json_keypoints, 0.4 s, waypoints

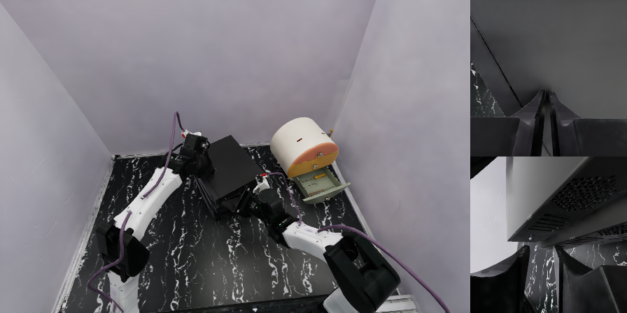R 353 -15 152, 68 68 -27, 15 -49 -86, 27. L 476 44 198, 66 -22 -72, 4 -95 32, 6. Camera -48 -33 873, 65 -2 -76, -7 -100 -3
{"right": {"points": [271.4, -97.0, 184.3, 349.9, -4.0, 172.4, 356.8, -26.8, 132.1]}, "left": {"points": [397.5, 69.8, 284.8, 476.9, 31.4, 202.3, 475.9, 56.2, 193.9]}}

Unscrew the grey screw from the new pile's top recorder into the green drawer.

{"right": {"points": [279.8, -97.4, 196.3, 359.3, -4.8, 188.8, 367.4, -27.2, 147.8]}, "left": {"points": [398.7, 69.0, 276.8, 476.2, 31.1, 192.3, 475.0, 56.4, 184.0]}}
